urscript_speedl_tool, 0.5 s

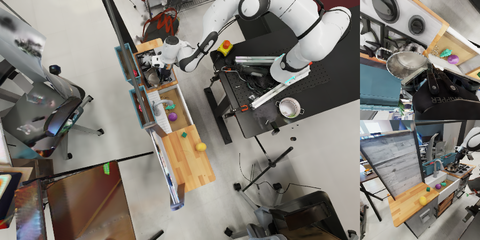R -120 1161 497, -25 93 -28, 74 0 -67, 8. Camera 1244, 0 98 20, 100 0 0

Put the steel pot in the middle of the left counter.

speedl(in_tool([-0.030, 0.015, -0.064, 0.01, 0.01, -0.05]), a=5)
rq_move(254)
